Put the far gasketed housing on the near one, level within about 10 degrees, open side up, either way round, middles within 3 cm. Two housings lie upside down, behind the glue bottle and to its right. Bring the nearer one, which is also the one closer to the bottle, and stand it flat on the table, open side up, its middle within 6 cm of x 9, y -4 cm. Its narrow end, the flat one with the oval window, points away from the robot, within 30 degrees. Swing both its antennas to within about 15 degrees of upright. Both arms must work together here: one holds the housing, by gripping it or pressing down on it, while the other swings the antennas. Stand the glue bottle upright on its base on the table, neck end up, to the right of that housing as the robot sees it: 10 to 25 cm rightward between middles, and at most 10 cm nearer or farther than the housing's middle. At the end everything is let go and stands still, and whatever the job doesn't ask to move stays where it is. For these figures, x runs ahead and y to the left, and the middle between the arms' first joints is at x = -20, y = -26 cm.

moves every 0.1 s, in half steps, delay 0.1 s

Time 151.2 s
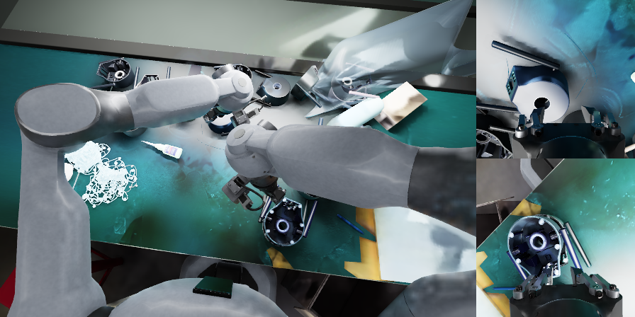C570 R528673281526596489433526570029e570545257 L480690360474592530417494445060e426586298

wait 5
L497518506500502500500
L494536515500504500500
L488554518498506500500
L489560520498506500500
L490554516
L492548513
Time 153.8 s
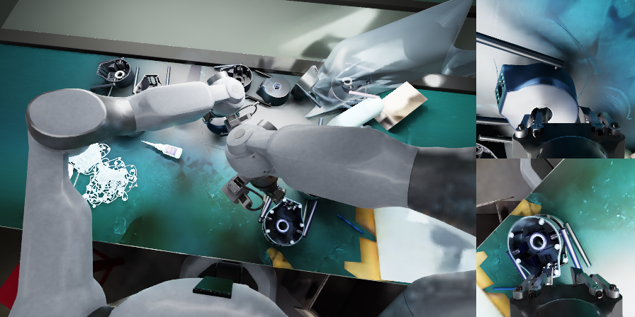C570 R528673281526596489433526570029e570545257 L476699363474592531414493449046e425590299

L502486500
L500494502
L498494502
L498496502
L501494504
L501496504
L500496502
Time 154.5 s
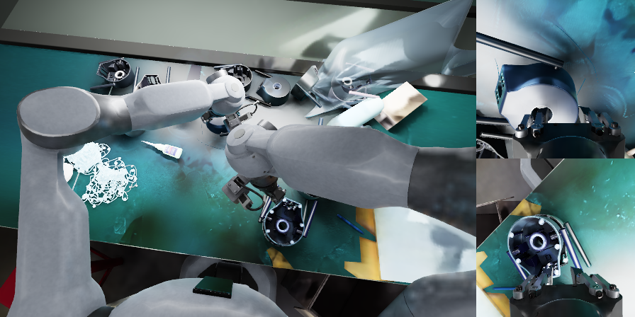C570 R528673281526596489433526570029e570545257 L476696362475592531414494449045e423588298

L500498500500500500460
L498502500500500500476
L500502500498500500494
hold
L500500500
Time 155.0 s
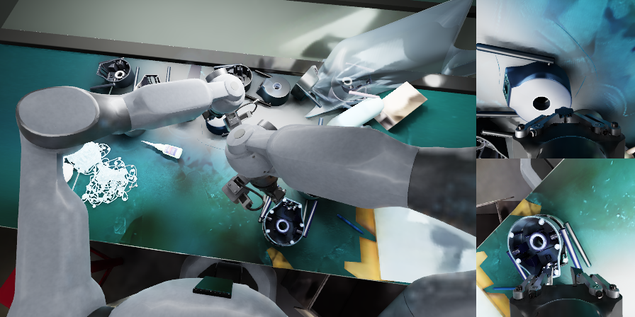C570 R528673281526596489433526570029e570545257 L476696363475592531414494449000e423588298

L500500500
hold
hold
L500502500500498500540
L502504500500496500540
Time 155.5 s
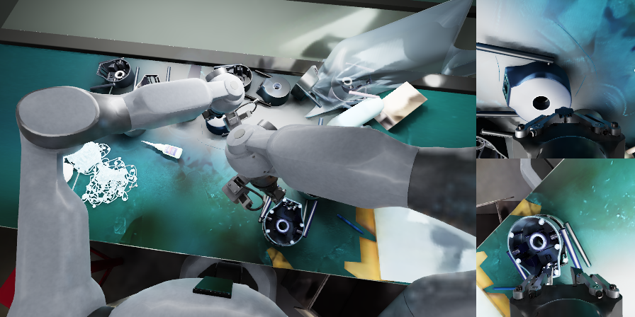C570 R528673281526596489433526570029e570545257 L475696363475592531414494449004e424588298

L504508499500494500540
L506510499500492500532
L504512499500492500520
L504512499500492500510
L500518502500492500500
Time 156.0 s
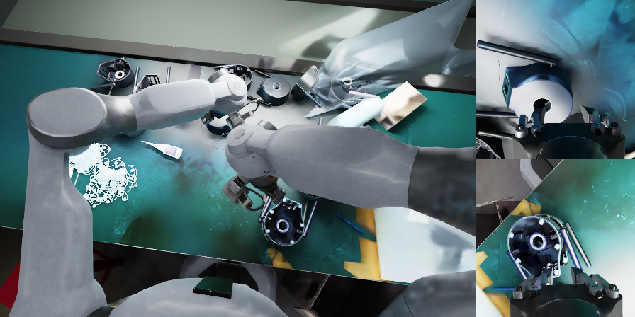C570 R528673281526596489433526570029e570545257 L476698362473592529417494444059e426590299

L501524504
L497530506
L491534509502498500500
L489532508
L489528506
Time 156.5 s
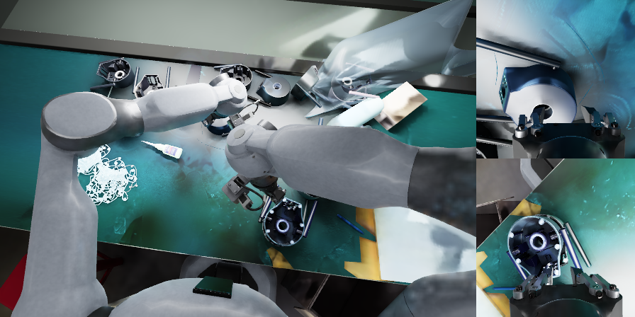C570 R528673281526596489433526570029e570545257 L476704364473592529419494441059e427594300

L495514505500498500460
L496508503498500500460
L500502500498500500460
L500502500500500500460
L500502498500500502460
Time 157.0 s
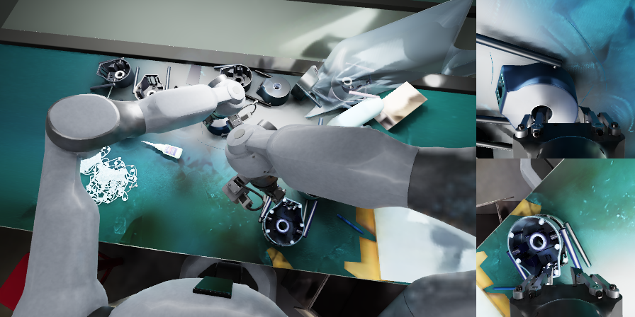C570 R528673281526596489433526570029e570545257 L475707365472592528420494441046e427596300

L500502498500500502460
hold
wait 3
L503490492
L504480483
L507462475
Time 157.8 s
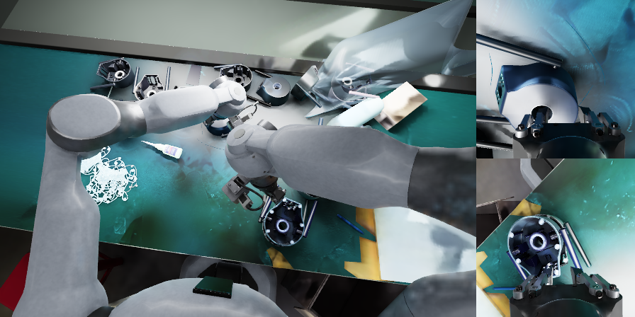C570 R528673281526596489433526570029e570545257 L475706363472592528420493441046e428595300

L505448479
L506444483
L504450485
L501468494
L502484502
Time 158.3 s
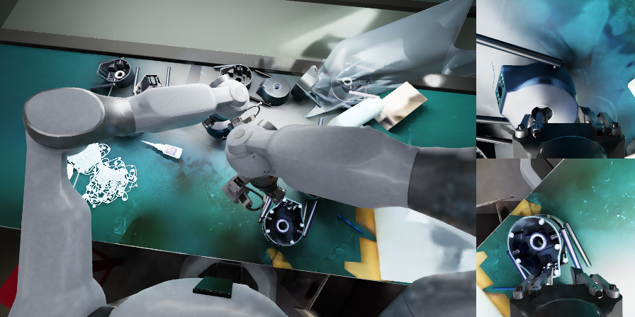C570 R528673281526596489433526570029e570545257 L476697357471592528419493441046e425589299

L499492504
L499492504
L499492504
L499492504
L501492504
L501496504
hold
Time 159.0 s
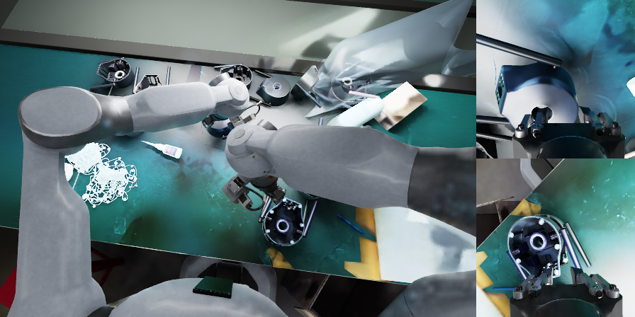C570 R528673281526596489433526570029e571545257 L476696357472592528419493441046e423588298

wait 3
R494498499506494513505 L502492484502508488490
R486496500512486525505 L504484467503516475490
R481494497517480534500 L502476445503522465490
R475494495520476542500 L511472432502528459490
R473494492520474546500 L509470422502532457490
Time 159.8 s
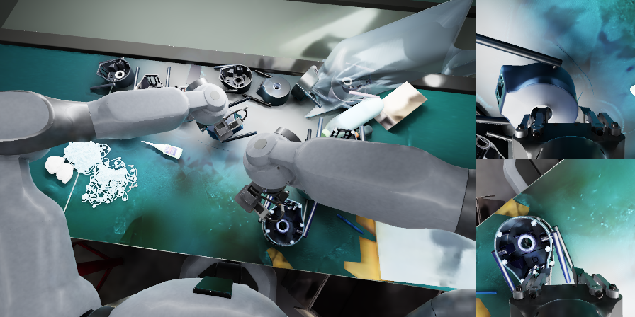C570 R524673282507600501423505563033e584547248 L476692351494594533414511451046e405586292

R475494491523472547500 L509468420504534455490
R474494489523472547500 L509468418504534453490
R472496488521472548500 L507468418504532453490
R470496490521472548500 L509466420504530453490
R472496490521474548500 L507470418504530453490
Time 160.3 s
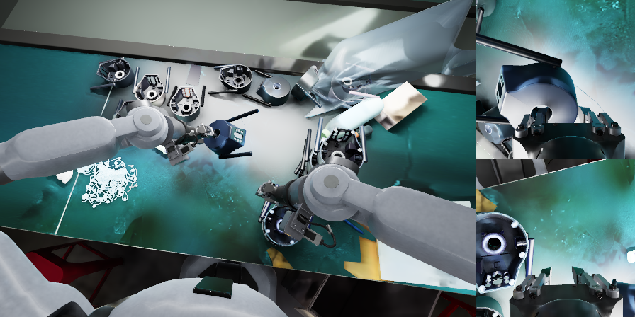C570 R516670283462591518417458537033e611563226 L478683333542585532416549478046e372590271

R475496491519474548500 L505472419504530453490
R475498491519474548500 L503474421502530453490
R477498497521476548500e530586451 L503474423502530453490
R477498497519476548500 L500474425502530455490
R478498499519474548500 L498476428502530455490
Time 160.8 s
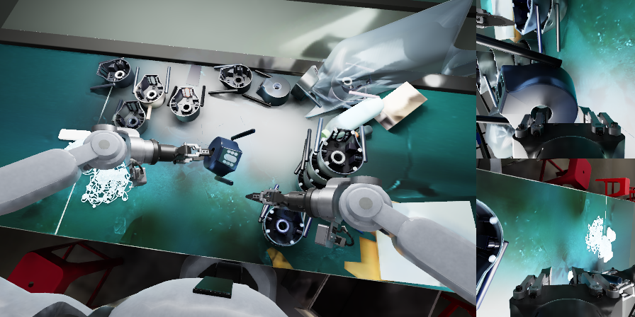C570 R507668282423561519439421504033e623586210 L480674314581557516442582503046e356598250

R480500503521474548500 L500476429502530453490
R482502500518476544500 L498478428500528456490
R484504502518476542500 L498478428500528456490
R486504502517480534500 L502476429502530457490
R488508504514484526500 L503480433502530459490e531506562
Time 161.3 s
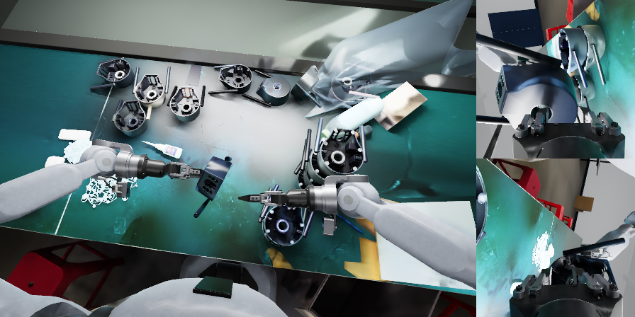C570 R500664281402520505479405477033e622593221 L480665295598517492484597517046e356603249

R494504503506492515500 L502482445501524465490e533500564
R500508502 L502490453500520474490
L501496476500510486490
L501504490
hold
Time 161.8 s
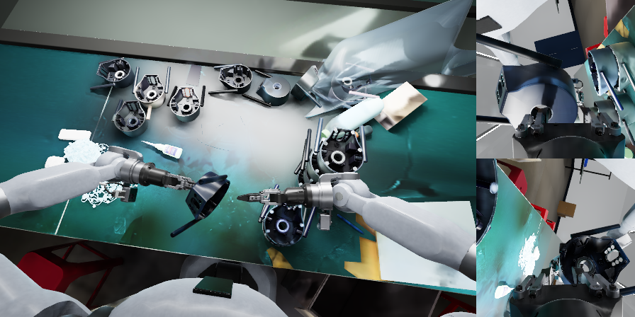C570 R499665281401511501489405472033e620597229 L481661285597494476510598520046e361604259

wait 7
R480502501
R462504501502498500500
R445504498
R441508496
R445506494500498502500
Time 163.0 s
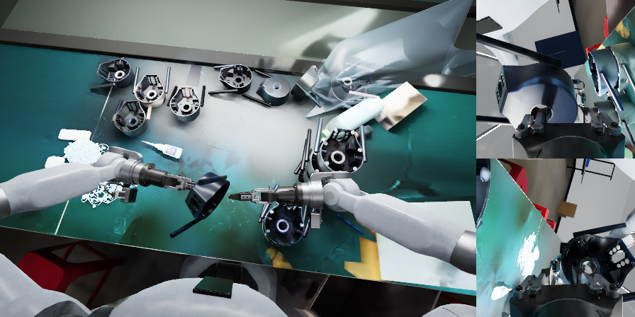C570 R492666282401511501489405470033e618598234 L481661285597494476511598519046e361604259

R451504495
R465502497
R475500495
R485500496498498500466
R492500497498498500466
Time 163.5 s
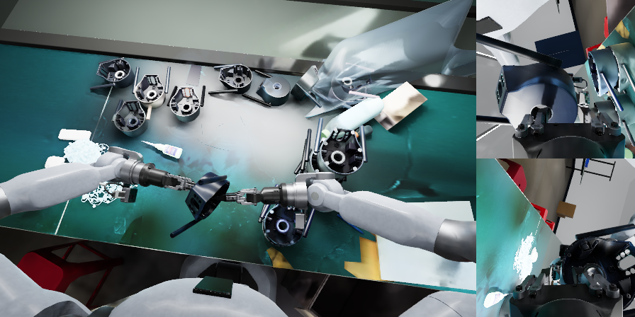C570 R483667282401511500490405470028e615599241 L481661285597494476511598519046e361604259

R498500498500500500477
R500500500500500500493
R500500500500500500494
R500500500498500500494
hold
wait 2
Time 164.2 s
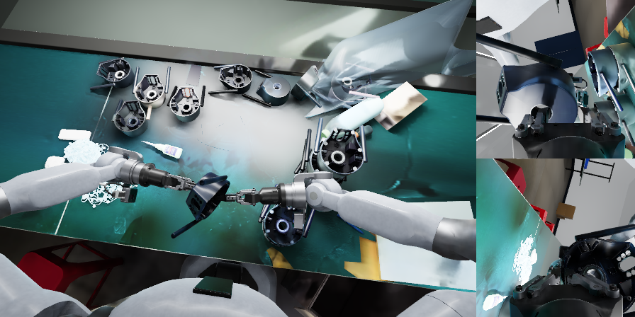C570 R482667281401511499490405470007e614599242 L481662285597494476510598519046e361604259

hold
L500500500500500500514
L500500500500500500513
L500500500500500500511
hold
hold
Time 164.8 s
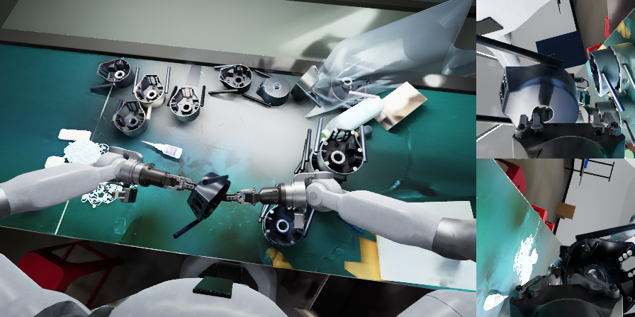C570 R482667281401511499490405471006e614599242 L481661285597494476511598519057e361604258

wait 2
L487502506501496506500
L475504510501492510500
L460504516504488516500
L454506517505488520500
R497502496487506496494 L455506528507484521500e474476441
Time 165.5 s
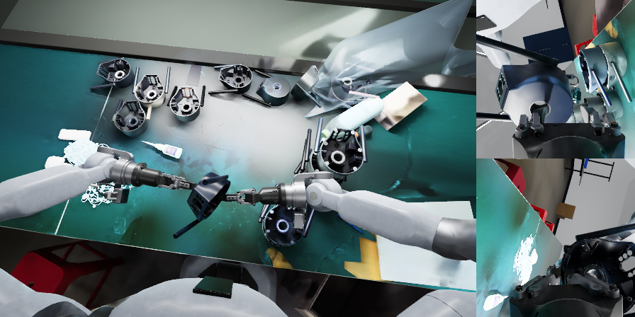C570 R482667281401511499490405471006e615599241 L475663287598503482501598521057e357602252

R497506494475512491494 L462510534507484521500e478482446
R498508488462518487494 L467512539505484522477
R498510486455522484494 L470514547505484522477
R496510482451524485494 L475512550507484521484
R495510480447524485494 L475514550507484521500
